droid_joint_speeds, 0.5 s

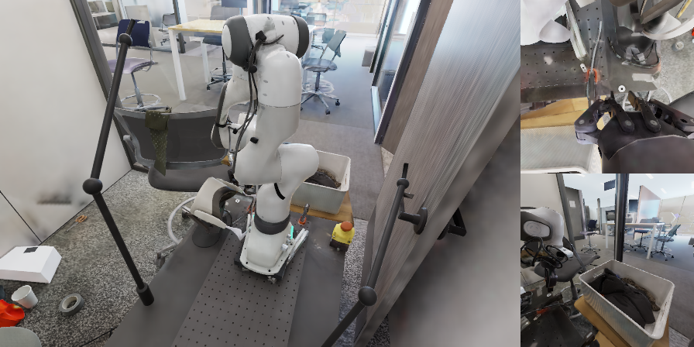R joints 33 3 10 -165 25 154 20, 191 210 162, -29 2 -96, 3 100 1, 38. Camera -595 -167 926, 75 27 -61, 35 -94 1

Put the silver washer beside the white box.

[0.00, 0.01, 0.00, 0.00, 0.00, 0.01, 0.00, 0.58]
